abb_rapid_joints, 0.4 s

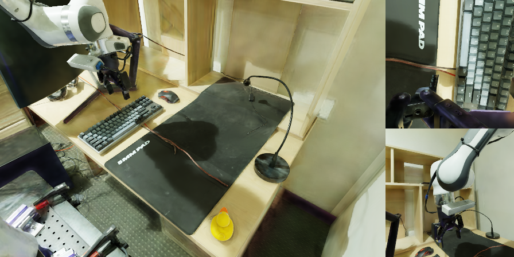R joints 7 13 13 -125 -15 135 29, 519 164 166, 0 -13 -99, 0 99 -13, 88. Camera 96 -467 630, 62 43 -66, 58 -82 1
MoveAbsJ [6.6,13.0,13.4,-125.4,-14.9,135.0,29.4], vmax, fine, tool0;
g_MoveTo 88.0;

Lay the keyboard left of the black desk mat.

MoveAbsJ [6.6,13.6,13.4,-124.9,-15.0,135.1,29.5], vmax, fine, tool0;
g_MoveTo 87.7;
